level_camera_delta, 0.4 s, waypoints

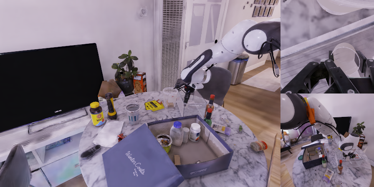R 321 561 908, -14 99 5, 40 1 92, 42. Camera 600, -2 45 89, 100 5 0

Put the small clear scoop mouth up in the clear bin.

R500500500500498501518
